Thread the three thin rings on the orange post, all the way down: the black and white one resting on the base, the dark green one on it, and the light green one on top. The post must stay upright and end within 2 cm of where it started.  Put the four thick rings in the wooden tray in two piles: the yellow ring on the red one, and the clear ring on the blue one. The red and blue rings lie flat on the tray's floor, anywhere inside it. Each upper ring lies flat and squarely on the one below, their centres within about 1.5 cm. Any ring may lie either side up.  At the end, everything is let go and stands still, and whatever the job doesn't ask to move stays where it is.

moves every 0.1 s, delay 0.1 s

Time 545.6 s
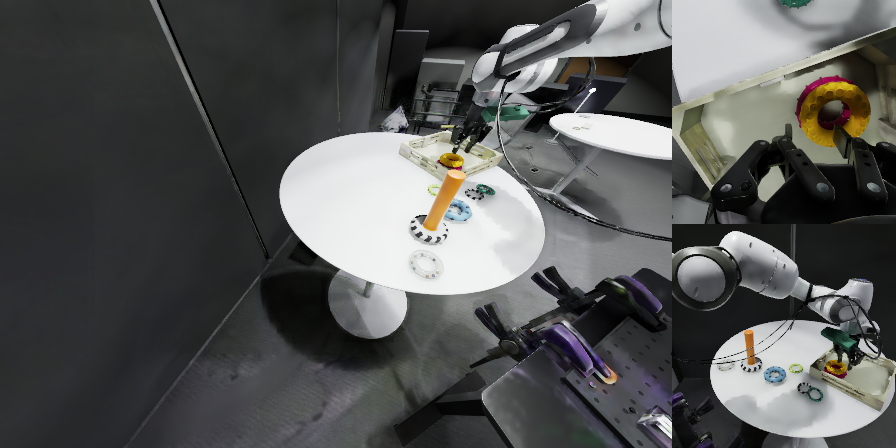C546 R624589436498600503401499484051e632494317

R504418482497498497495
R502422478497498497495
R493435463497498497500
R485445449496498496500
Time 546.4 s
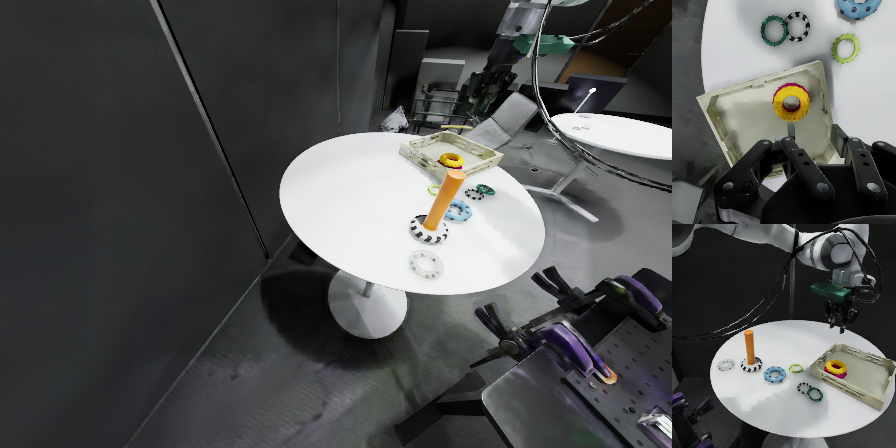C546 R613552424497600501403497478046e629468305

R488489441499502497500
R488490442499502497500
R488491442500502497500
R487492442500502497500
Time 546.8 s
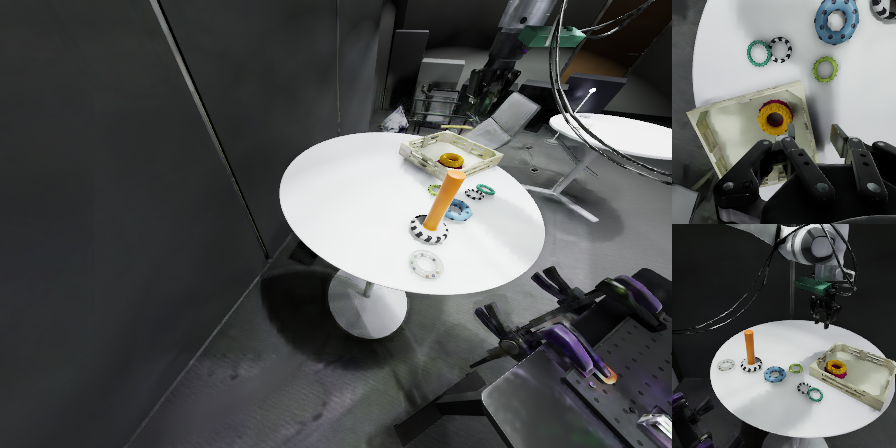C546 R606549411497600500403498477046e627457295

R487493444500502497500
R486494444500502497500
R486494445501502497500
R486495446
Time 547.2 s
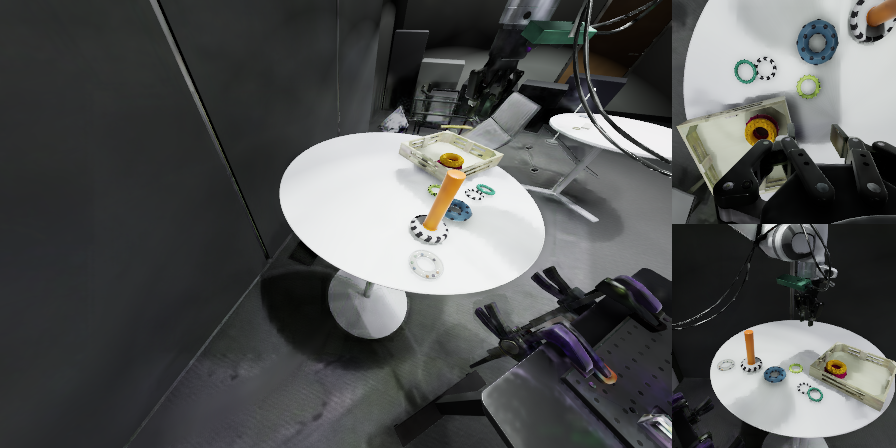C546 R599547398498600499403498476046e626449285

R486495446501501498500
R485496445
R485496447
R485497447
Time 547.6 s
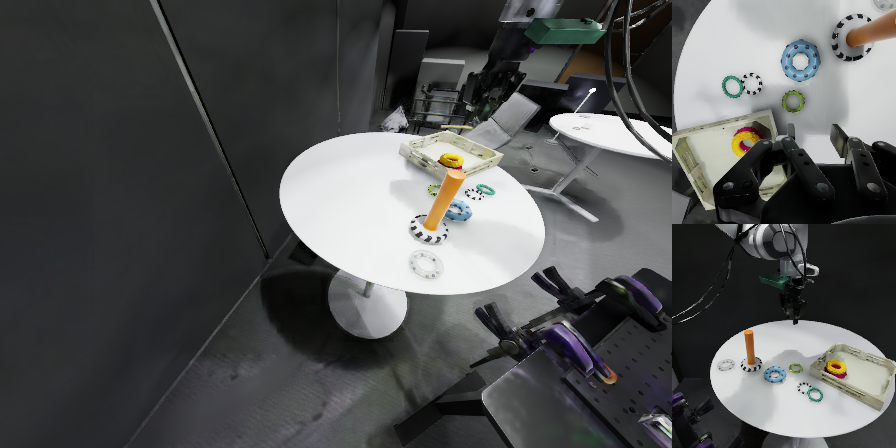C546 R590546384499600499403498474046e627443276

R485497447501501498500
R485498448
R485498449
R485499449
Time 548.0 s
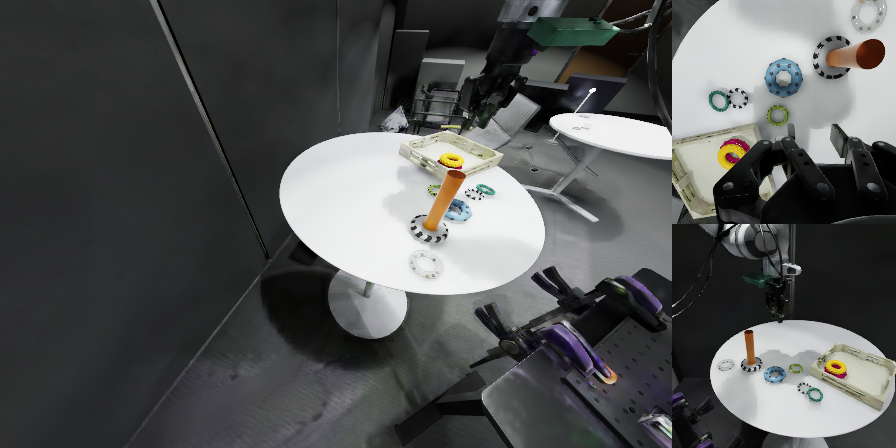C546 R582546371499600498404499473046e628439268

R486499450502501499500
R486500450
R486501451
R486501452
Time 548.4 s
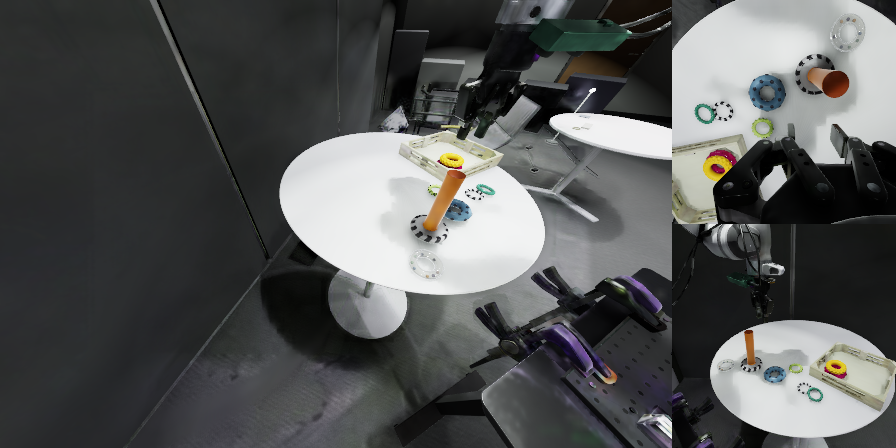C546 R575546360499600498404498472046e630437263

R486502452
R486503452502501498500
R486504454
R486506454
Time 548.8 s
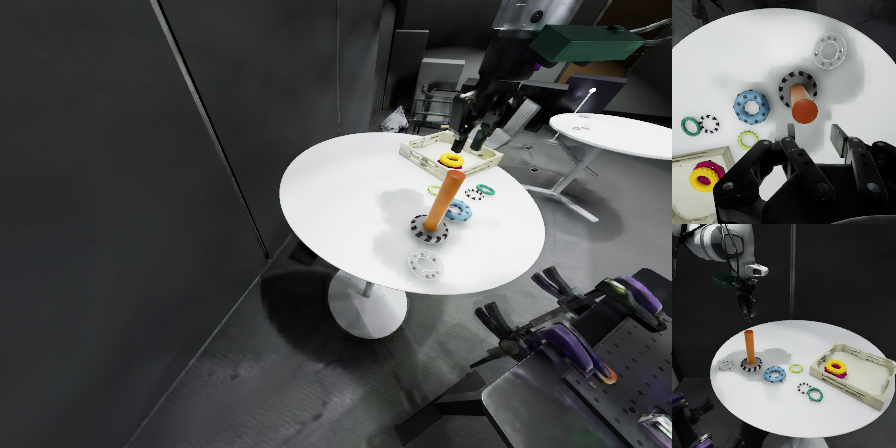C546 R568548347499600498404498471046e631435257

R486507455
R487508456502501499500
R488511457
R488513457
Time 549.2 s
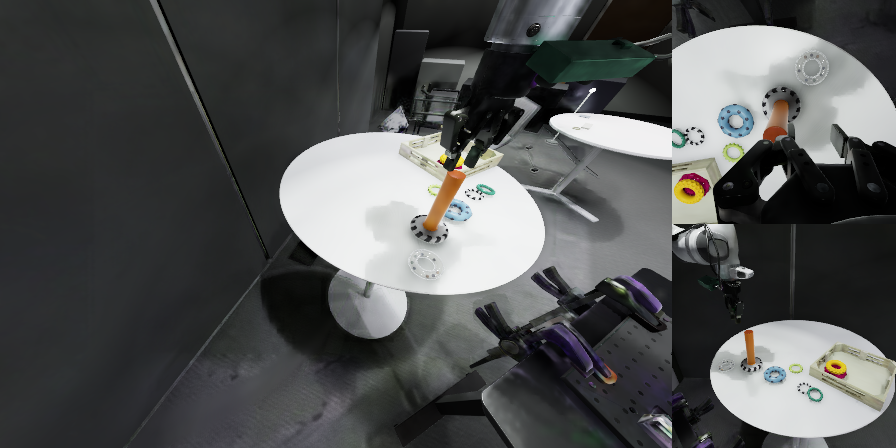C546 R560550335499600498405499470046e631434253

R488515459
R489520461502502499500
R490525464
R491528467502501499500
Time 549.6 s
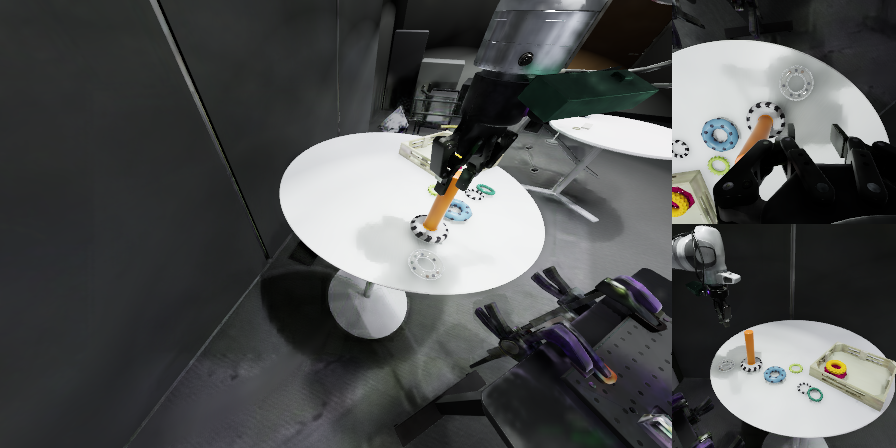C546 R553556323499600499405499469046e631434251

R495536476
R498544484
R501548491
R503551496501501498500
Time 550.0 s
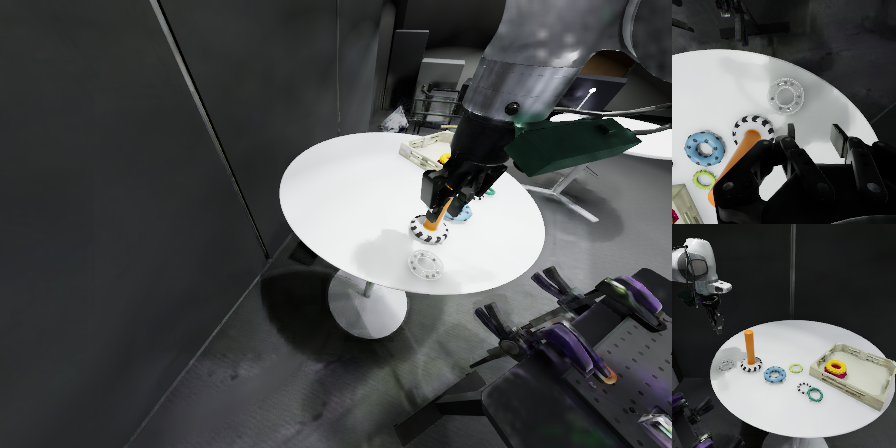C546 R550565315499600499405498468046e627435252

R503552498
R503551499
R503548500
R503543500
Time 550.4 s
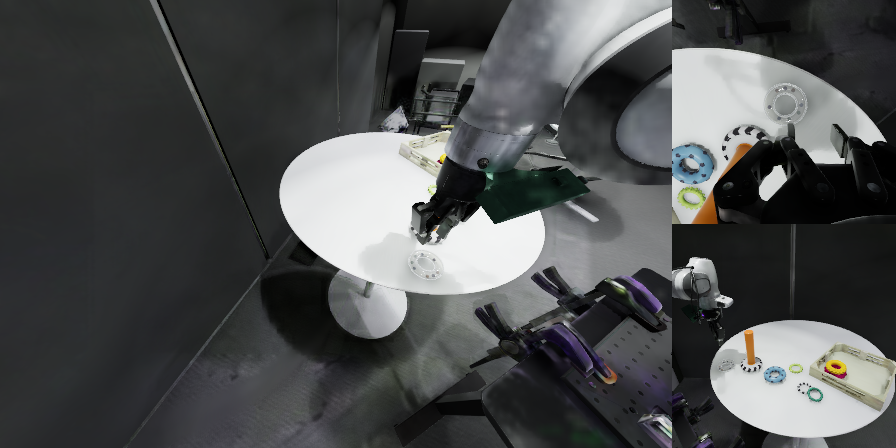C546 R550580315499600499405499467046e620438258

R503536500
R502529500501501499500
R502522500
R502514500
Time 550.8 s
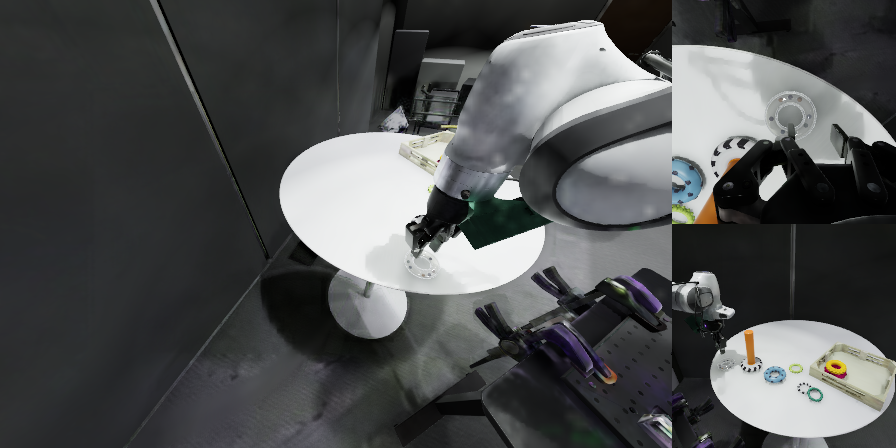C546 R550591314499600499406499467046e614442264

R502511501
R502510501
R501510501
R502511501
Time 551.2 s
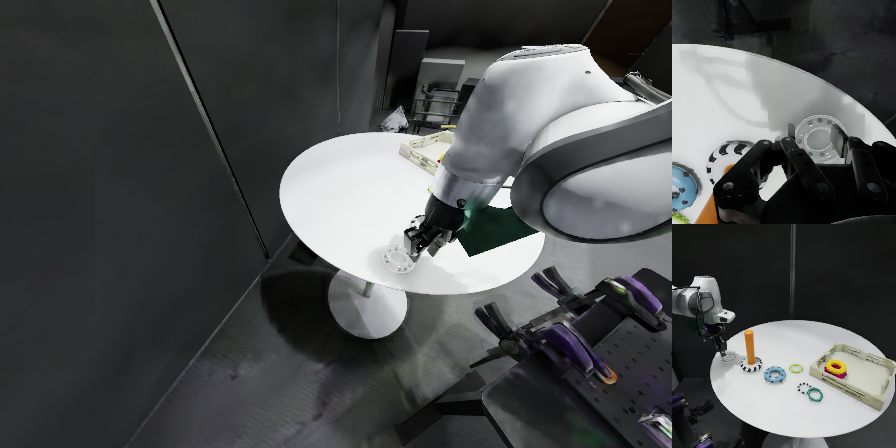C546 R550594314499600499406499467046e613443266

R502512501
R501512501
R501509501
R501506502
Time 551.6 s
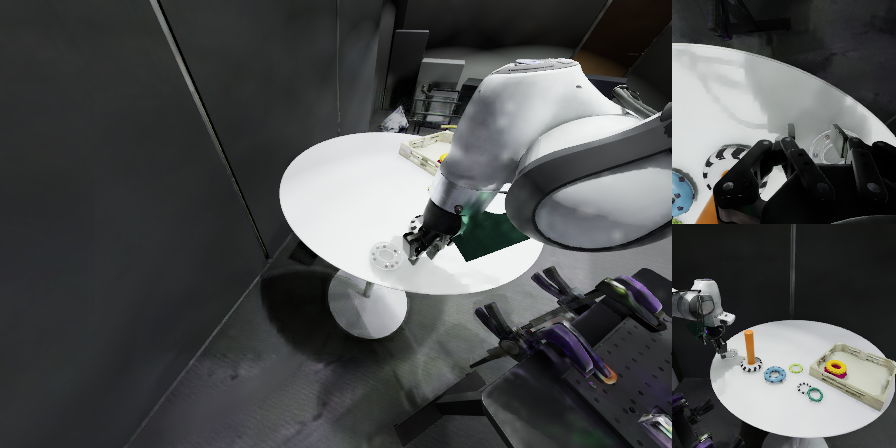C546 R551596314499600499406499467046e611444267

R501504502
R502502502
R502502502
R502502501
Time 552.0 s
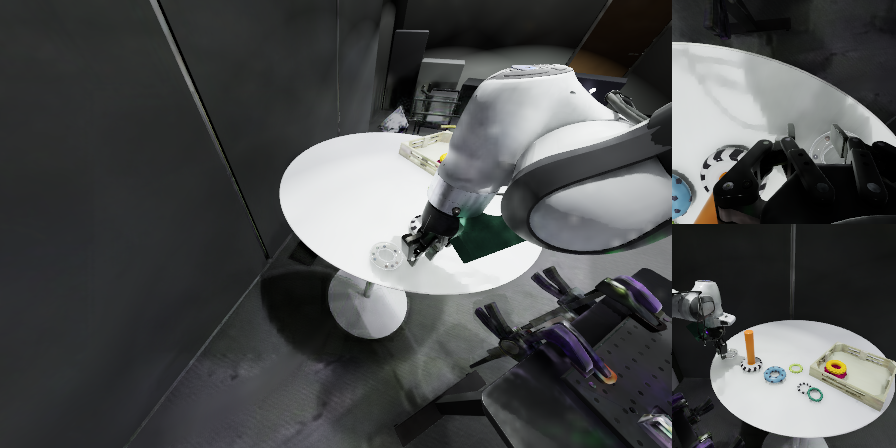C546 R550597314499600499406499467046e611445267

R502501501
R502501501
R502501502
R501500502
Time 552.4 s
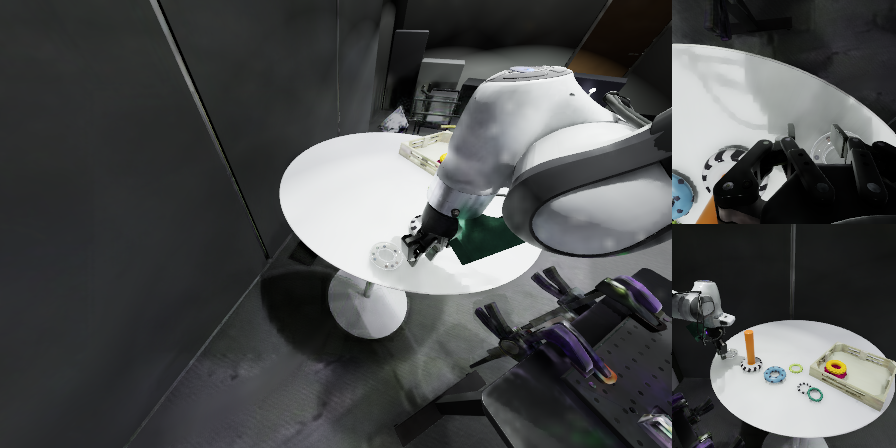C546 R551598314500600500405500468046e610445267

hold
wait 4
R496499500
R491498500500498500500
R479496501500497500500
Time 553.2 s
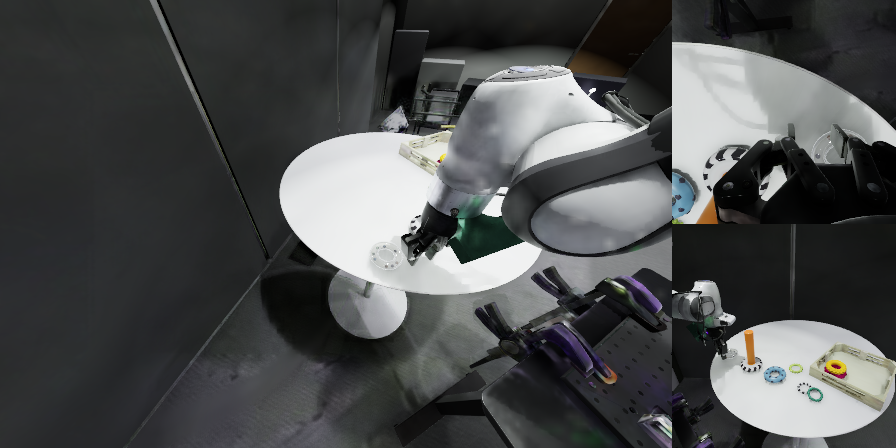C546 R550597315500600500405500468046e610445267

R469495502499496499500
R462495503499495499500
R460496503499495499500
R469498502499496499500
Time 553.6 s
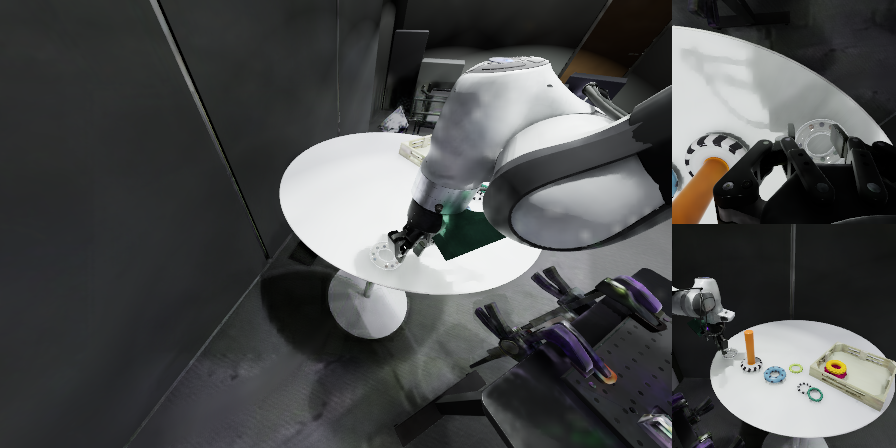C546 R542595316499600501407499464046e608447268

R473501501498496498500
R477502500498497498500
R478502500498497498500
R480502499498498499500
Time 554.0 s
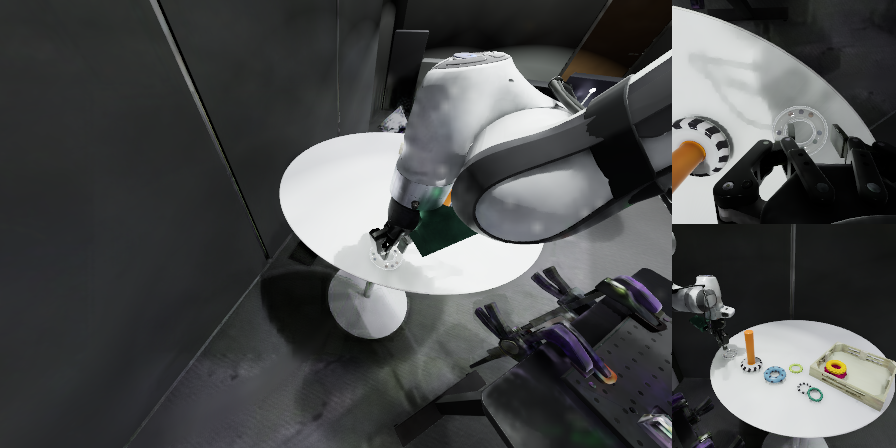C546 R533595317499600502408500461046e604449269

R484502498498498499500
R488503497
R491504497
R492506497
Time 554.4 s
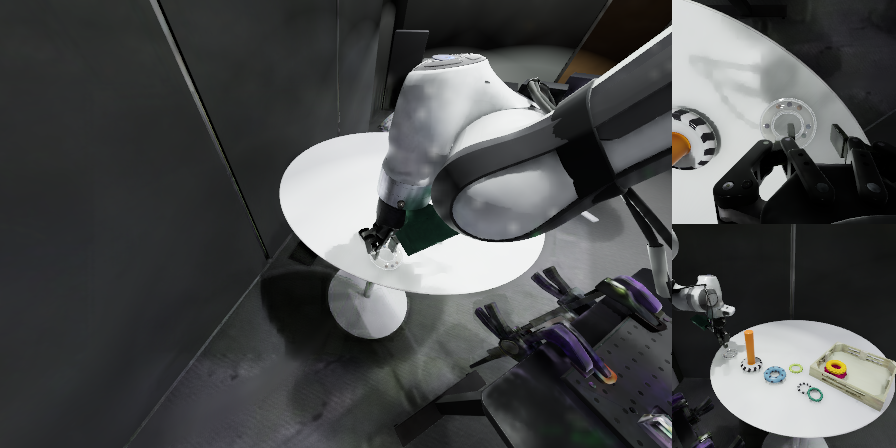C546 R529596318499600502409500459046e602451270

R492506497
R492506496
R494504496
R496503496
